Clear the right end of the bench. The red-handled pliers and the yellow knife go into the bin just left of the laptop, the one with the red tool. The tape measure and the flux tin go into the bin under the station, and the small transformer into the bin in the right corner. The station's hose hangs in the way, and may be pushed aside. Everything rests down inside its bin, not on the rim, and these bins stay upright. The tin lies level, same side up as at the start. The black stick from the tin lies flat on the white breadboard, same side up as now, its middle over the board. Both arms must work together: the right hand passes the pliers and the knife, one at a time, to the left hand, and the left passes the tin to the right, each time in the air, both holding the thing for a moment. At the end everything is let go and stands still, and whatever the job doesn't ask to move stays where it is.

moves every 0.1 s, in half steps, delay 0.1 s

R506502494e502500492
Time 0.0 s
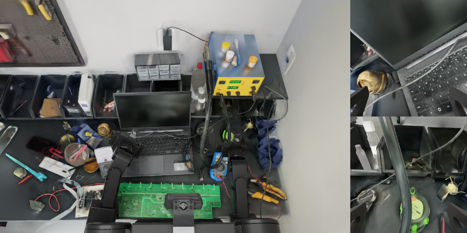C561 R561762371500535594600498501099e574775255 L445765370497563578585542469099e415768268

R522504478501498494500e509496471 L497508498
R545516452500496488500e516492438 L495508497
R569524422498496483500e521484404 L497504498
R585516401498494474500e531474382 L499504497
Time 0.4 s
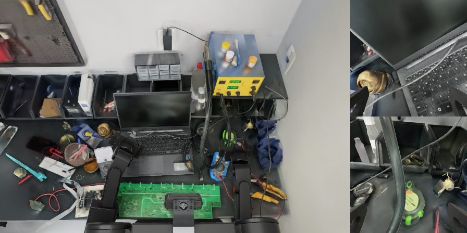C561 R566765366498535594600493504099e575774247 L445765370497563578585542469099e415768268

R590506383499490469500e535460371 L499506497
R584496370496484466500e535446364 L498504499
R576488359492480461500e534430361
R564476357492476461500e534418365
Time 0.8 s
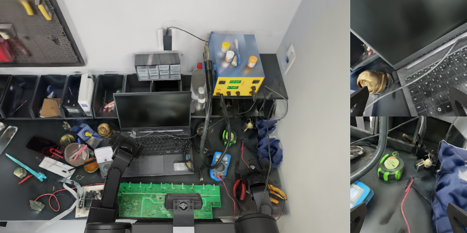C561 R581769342495539592595473516099e580766222 L445765370497563578585542469099e415768268

R545470358488470459500e531408375
R530470363483468461500e527402389
R516466376482468467500e527402407
R506466391482468471500e523408426
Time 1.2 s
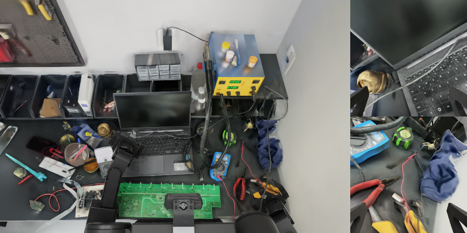C561 R589766313486551585580455540099e584749198 L445765370497563578585542469099e415768268

R500472410482470474500e520420444
R498476437486478481500e518440464
R497482464491486488500e515462481
R495488488497492494500e510482494
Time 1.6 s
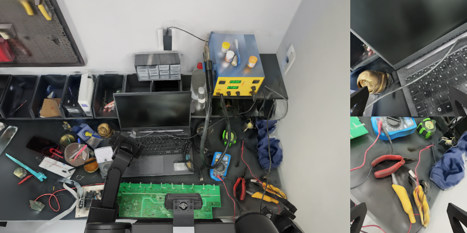C561 R590762296480563575565451558099e587735187 L445765370497563578585542469099e415768268

R494492499500496496500
R495494502
R495494502
R495494502
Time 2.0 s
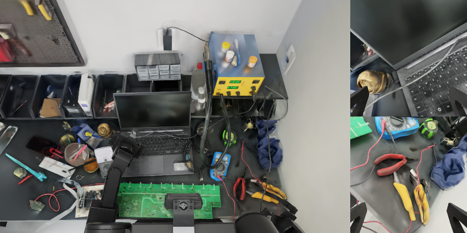C561 R590761295479563574564451560099e587733186 L445765370497563578585542469099e415768268

R495494502
R497496501
hold
hold
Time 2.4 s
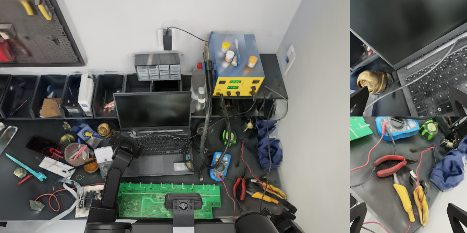C561 R589761295479563575563450560099e588733187 L445765370497563578585542469099e415768268

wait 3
R508512502497496496490
R515524502496492491490
R527538506496488486476
R532548509494488485482
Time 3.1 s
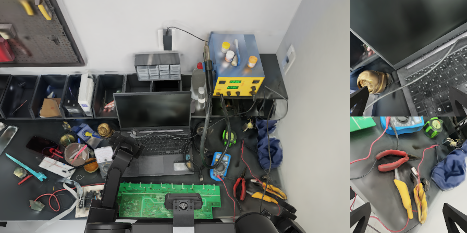C561 R591763294480567572555447564083e590733187 L445765370497563578585542469099e415768268

R532550513493490487475
R527550513493488487484
R520540509495490493484
R514532508496494495493
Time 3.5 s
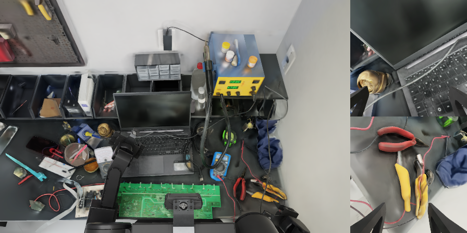C561 R597772295482572567542444571050e595733190 L445765370497563578585542469099e415768268

R508522502
R500514500
R501510503
R501510503
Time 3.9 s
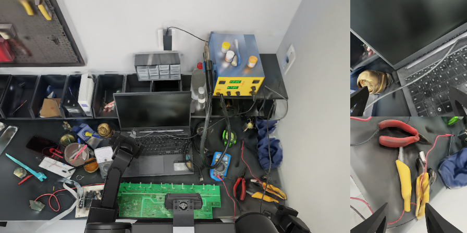C561 R598774296483573566539443573044e597733191 L445765370497563578585542469099e415768268

R502510501
R503506502
hold
hold
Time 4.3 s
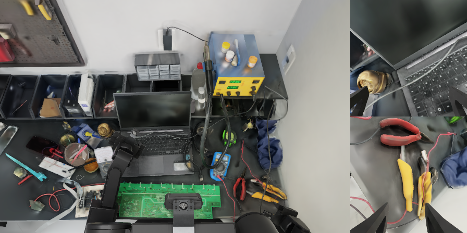C561 R599775295482574565540445573044e597733192 L445765370497563578585542469099e415768268

hold
hold
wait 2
R498512508
R498524515500502500500
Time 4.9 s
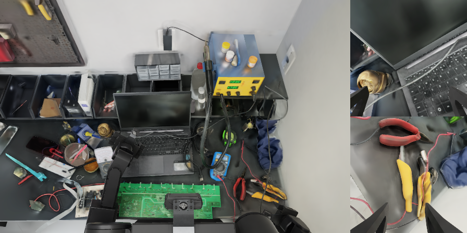C561 R599776296483573566540444573044e597734192 L445765370497563578585542469099e415768268

R499532522
R503534523
R504538521
R504536521
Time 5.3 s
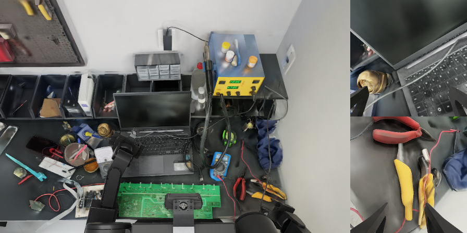C561 R599782300483573566540444572044e598738196 L445765370497563578585542469099e415768268

R504532521
R505530519
R506522515
R504516509
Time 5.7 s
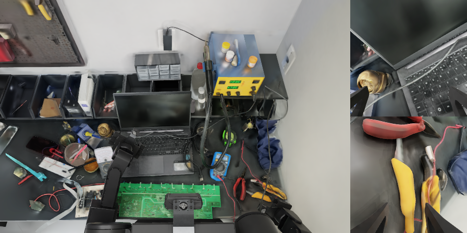C561 R600788304483573566541444572044e599741200 L445765370497563578585542469099e415768268

R503506504
hold
hold
hold
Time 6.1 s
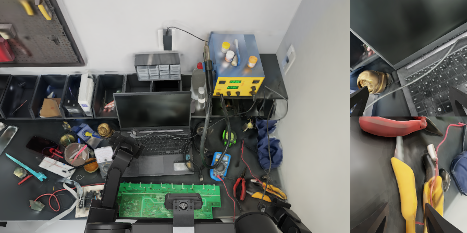C561 R600789305483573566541444572044e600742201 L445765370497563578585542469099e415768268

R503502502498500499492
R505504503498500499492
R502504505500500500487
R503506504500500500492
R501504503
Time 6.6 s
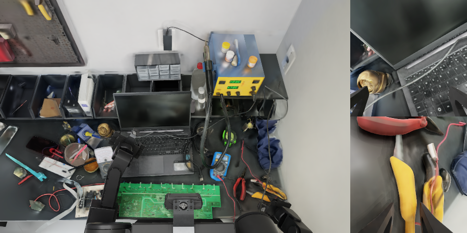C561 R600790306483573566541445573029e600742202 L445765370497563578585542469099e415768268

R503504502
R501502503500500500481
R501500503500500500481
R500500500500500500492
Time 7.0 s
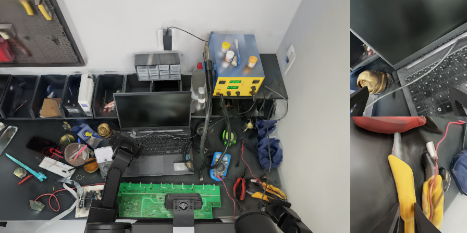C561 R601790306483573566541444572011e600742202 L445765370497563578585542469099e415768268

hold
R499504497
R499502497
R511492492497500494500
R524482490494500485500
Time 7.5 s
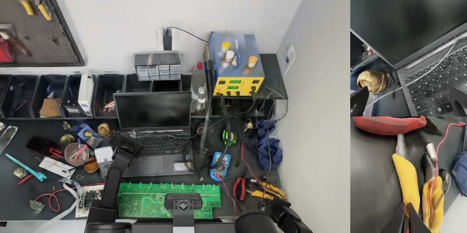C561 R601791306483574566541445573005e601742202 L445765370497563578585542469099e415768268

R524470490495498484500
R520456488500498484500
R495446476502498492500 L505494487498510499492
R471436466 L513488473497520496492
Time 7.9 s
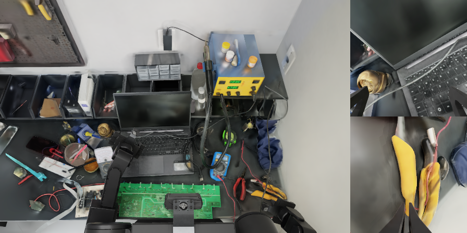C561 R605787303490578562536445575005e602740201 L446765370499563578585541467097e414767268

R458432465504496500500 L509478455498530499480
R448432466507498504500 L511474440498538499485
R432444494509492505500 L514474434498542499476
R418454520509488505500 L518472435497544498484
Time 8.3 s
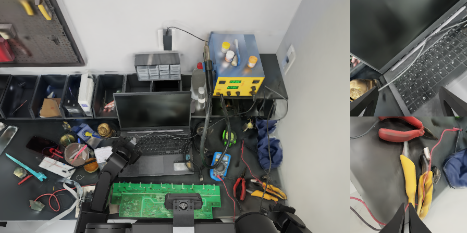C561 R598776297487577562536445575005e598737196 L451761361521565573576536446071e405763264

R394462555514482508500 L522478437497544498485
R377464580519478511500 L524482440498544499494
R366468581517476514500e512570589 L530492441495546497500
R373468580518476512500e514562597 L533496445495548497500
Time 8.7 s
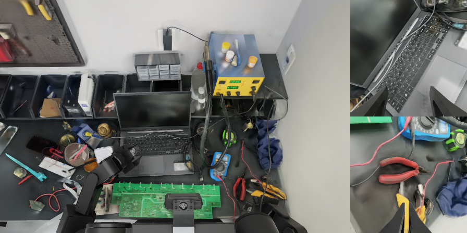C561 R579771307477572565532442575005e596748205 L458756348547565560554532422052e393754262

R365474565514472512500 L533502452496544500500
R369466567516474511500 L530500462496538500500
R359468552517472514500e476558597 L522496478497528496500
R353472537517472514500e467550587 L511498488498520499500
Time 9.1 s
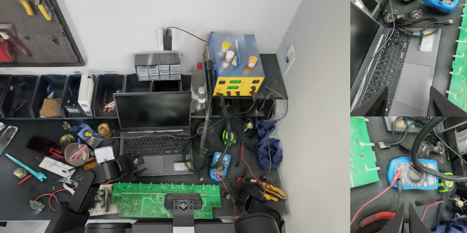C561 R554768321462565566523438575005e595761225 L466756337565564540528528408052e387748263

R355480522513470510500 L503502495497510501500
R349474521515472511500 L497500505
R354476531515476511500 L495500504
R355480534510478510500e434536594 L495500504
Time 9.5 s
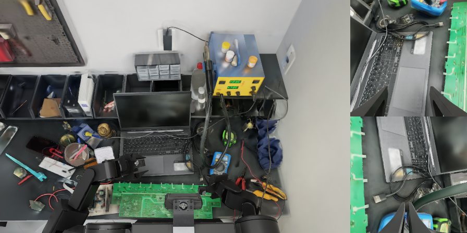C561 R526765327447557563513432572005e586770242 L468756335568564535522527406052e387747265

R364490548507482508500e430528601 L495500504
R367496554506484506500 L495500504
R381498548503488506500 L495498504
R393496539502488505500 L496498503
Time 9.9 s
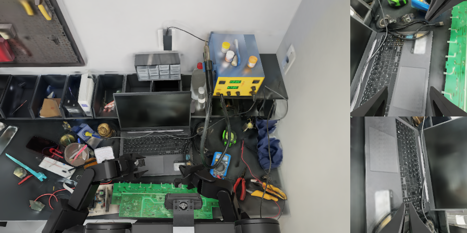C561 R500764336439551560507428569005e573775260 L468756336568565535522527406052e386747266

R422500532501492503500
R439498528501494503500
R467498514
R485496506
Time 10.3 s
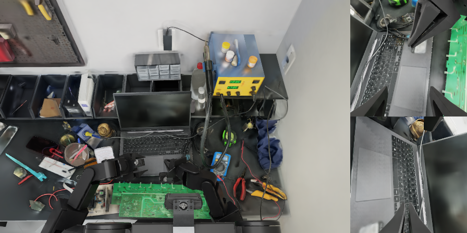C561 R486764342435550557505428569005e564776270 L467756336568565535522528406052e386746266

R496494503
R496494503
R496494503
R496494503
R496494503
R499496502
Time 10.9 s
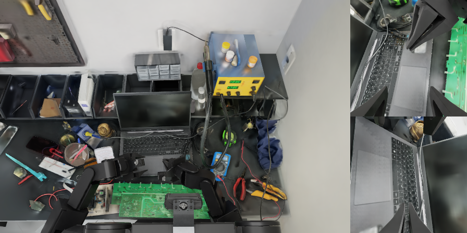C561 R485764342435550557505428569005e563776271 L467756336568565535522528406052e386746266

hold
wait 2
R521500491500504500507
R543500480497506501507
R573502463496508500514
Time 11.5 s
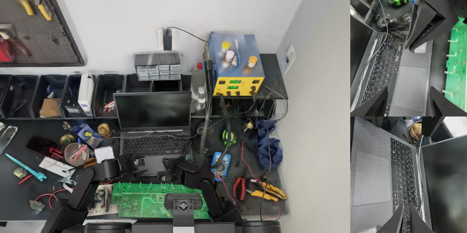C561 R486763342434549557506428569009e564776269 L467756336568565535522528406052e386746266

R604504453494514499511
R627502445492516498520
R636498441492518498515
R647498447492522493515
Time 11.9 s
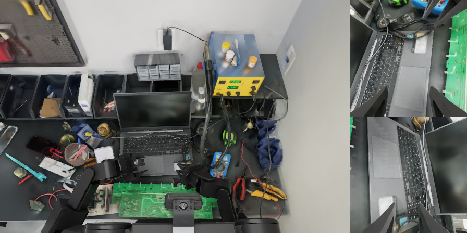C561 R504764333438552558512433573031e572775256 L467756336568565535522528406052e386746266

R648502448490522494508e598458401
R649504459490526494505e603446406
R653516459486526488500
R645516457483526493500
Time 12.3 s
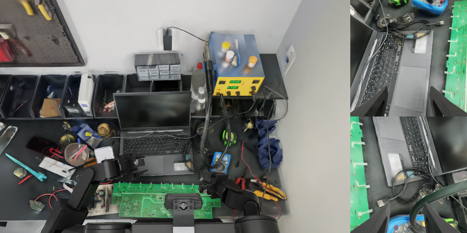C561 R532765325448558562523439576041e589768237 L467756336568565535522528406052e386746266

R643518456484526491500
R644528452484526491500
R639534447482526495500
R641544444479528493500
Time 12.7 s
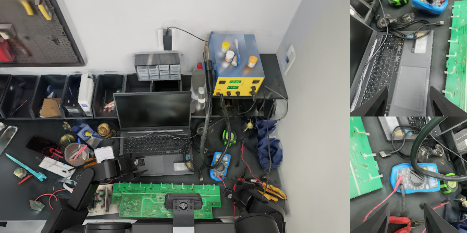C561 R560768317461565565535445576041e600755219 L467756336568565535522528406052e386746266

R639542444478528495500
R621538451482524495500
R607532456484520496500
R581524465487516495500
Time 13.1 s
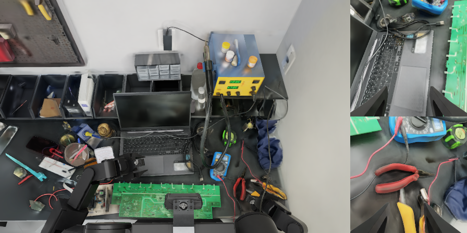C561 R583775308473573563547454575041e602743205 L467756336568565535522528406052e386746266

R564518472490510497500
R533510482495504497500
R520506488496502495500
R508500493
